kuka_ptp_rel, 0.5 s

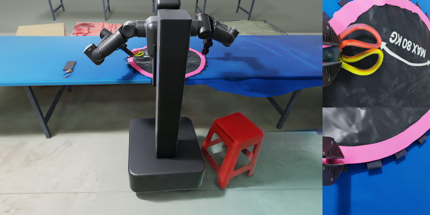R joints -38 -60 30 -83 -88 68 -24, 530 -431 55, 38 1 -92, 2 -100 0, 10. L joints 6 54 5 -124 24 55 -44, 436 258 94, 43 -50 -75, -76 -65 -1, 31. Camera -1329 154 894, 78 -8 -62, -8 -100 3

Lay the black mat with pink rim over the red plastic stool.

R: PTP_REL {A1 3.79, A2 -6.57, A3 -0.92, A4 0.54, A5 1.27, A6 -2.52, A7 8.00}
R: GRIP(0.0)
L: GRIP(0.0)
